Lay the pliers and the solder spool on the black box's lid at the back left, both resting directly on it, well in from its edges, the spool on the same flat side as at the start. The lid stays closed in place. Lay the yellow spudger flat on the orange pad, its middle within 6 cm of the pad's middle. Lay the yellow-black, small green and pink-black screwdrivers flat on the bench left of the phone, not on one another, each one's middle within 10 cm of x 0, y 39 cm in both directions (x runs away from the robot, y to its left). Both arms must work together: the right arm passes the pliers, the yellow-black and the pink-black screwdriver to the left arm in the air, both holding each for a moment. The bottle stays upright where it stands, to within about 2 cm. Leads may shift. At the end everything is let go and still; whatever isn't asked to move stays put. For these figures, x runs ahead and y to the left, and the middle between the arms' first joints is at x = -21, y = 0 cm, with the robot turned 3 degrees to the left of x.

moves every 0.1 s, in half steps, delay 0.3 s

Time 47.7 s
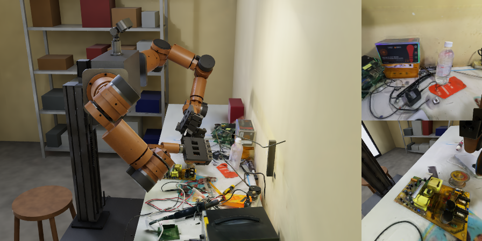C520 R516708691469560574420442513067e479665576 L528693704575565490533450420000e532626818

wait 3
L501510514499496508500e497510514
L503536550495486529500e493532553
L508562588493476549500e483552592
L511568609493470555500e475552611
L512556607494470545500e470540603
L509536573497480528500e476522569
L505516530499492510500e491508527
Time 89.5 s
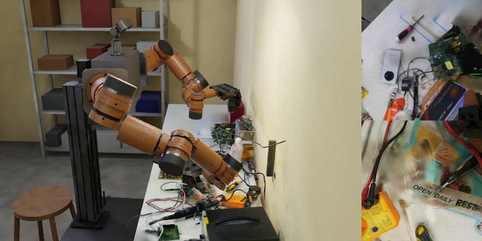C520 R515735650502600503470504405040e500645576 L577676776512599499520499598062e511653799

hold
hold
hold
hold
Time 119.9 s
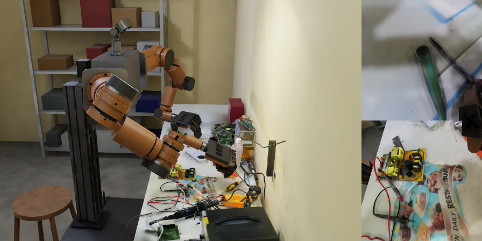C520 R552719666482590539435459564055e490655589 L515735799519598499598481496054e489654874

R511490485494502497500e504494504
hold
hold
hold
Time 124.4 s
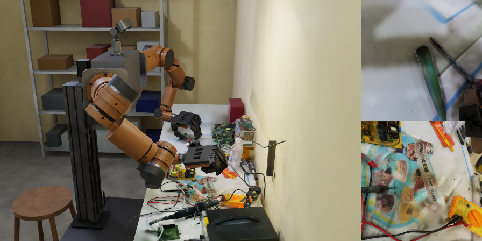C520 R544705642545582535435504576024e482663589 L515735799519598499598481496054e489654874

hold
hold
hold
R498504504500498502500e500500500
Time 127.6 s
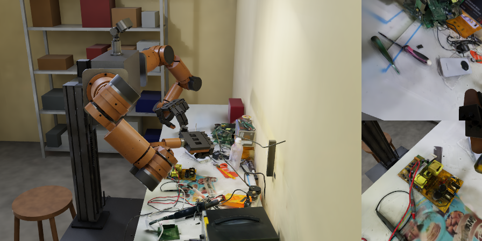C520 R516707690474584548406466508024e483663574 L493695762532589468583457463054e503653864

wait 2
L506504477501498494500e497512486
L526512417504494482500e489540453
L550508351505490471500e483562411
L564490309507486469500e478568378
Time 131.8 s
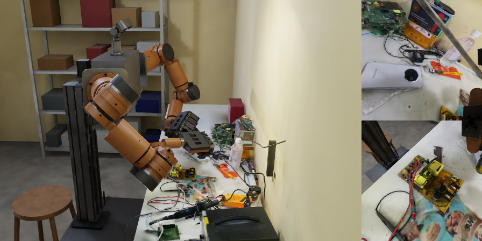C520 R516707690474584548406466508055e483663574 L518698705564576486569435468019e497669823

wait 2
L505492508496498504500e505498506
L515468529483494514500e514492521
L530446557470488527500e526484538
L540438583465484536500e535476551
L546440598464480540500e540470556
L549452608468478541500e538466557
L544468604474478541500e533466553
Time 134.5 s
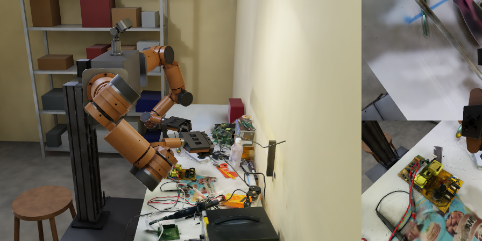C520 R516707690474584548406466508055e483663574 L493732768502598480600500507019e491671841

hold
hold
hold
L498500500500500500522
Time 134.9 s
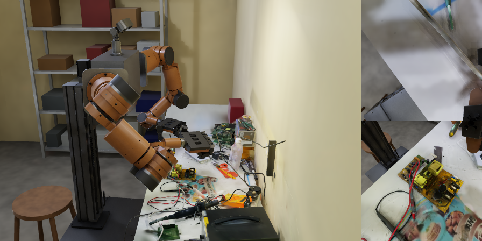C520 R516707690474584548406466508055e483663574 L487735771500598481600501506019e487673841

L496500500500500500522
L494500501500500500507
L494500501
L494500499
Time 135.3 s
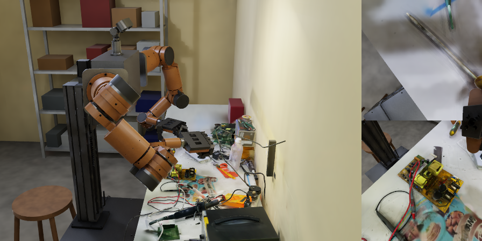C520 R516707690474584548406466508055e483663574 L487735771500598481600501506037e487673841

hold
Le497498512
Le499498512
hold
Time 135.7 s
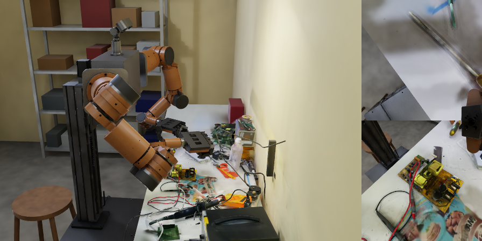C520 R516707690474584548406466508055e483663574 L486735771500598481600501506040e486673841

hold
hold
hold
hold
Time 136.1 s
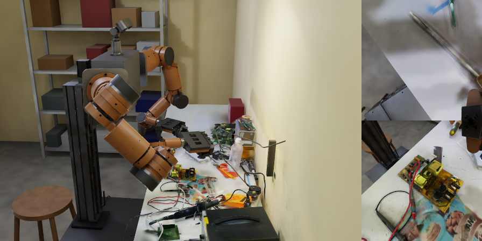C520 R516707690474584548406466508055e483663574 L486735771500598481600501506040e485673842

hold
hold
L502494498e506498501
L501476494e514494501
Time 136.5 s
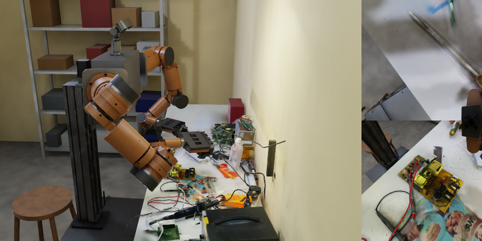C520 R516707690474584548406466508055e483663574 L486735771500598481600501506040e485673842

L501452490500502500500e522492500
L505432485e530488501
L509416485e532486501
L513406491498502500500e536484501
L518402496e538482498
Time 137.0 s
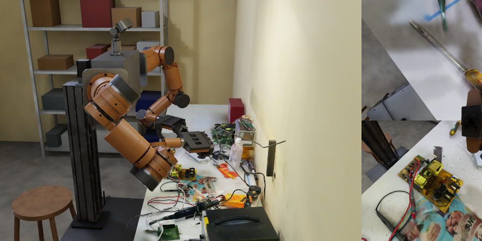C520 R516707690474584548406466508055e483663574 L486728769500598481600501506040e488672842

L520404500e534482499
L520412504e528484499
L521426508500498500500e524486498
L517444508e518490498
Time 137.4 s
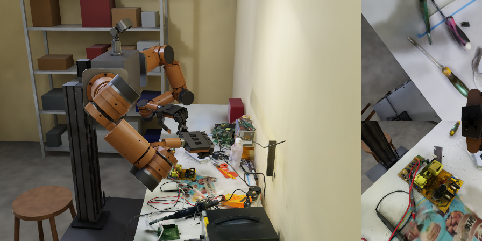C520 R516707690474584548406466508055e483663574 L489708768500598481600500505040e496668842

L511466505498498502500e512494499
L504488502e506496499
hold
hold
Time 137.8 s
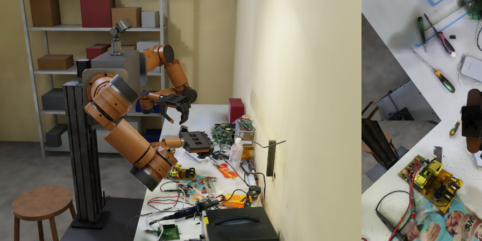C520 R516707690474584548406466508055e483663574 L493694770500598481600501506040e501666842

hold
hold
hold
hold
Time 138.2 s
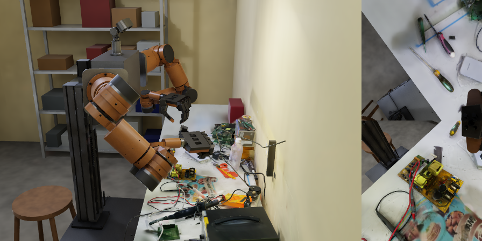C520 R516707690474584548406466508055e483663574 L493693770500598481600501506040e501665842

hold
hold
hold
hold
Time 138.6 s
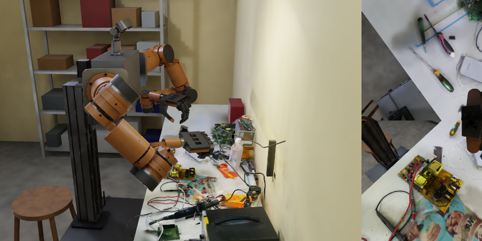C520 R516707690474584548406466508055e483663574 L493693770500598481600501506040e501665842

hold
hold
hold
hold
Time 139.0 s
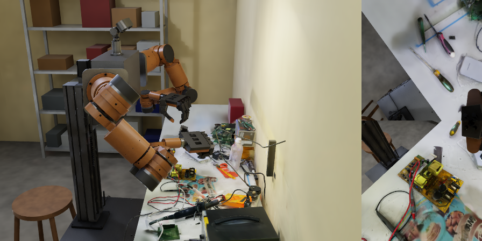C520 R516707690474584548406466508055e483663574 L493693770500598481600501506040e501665842

done
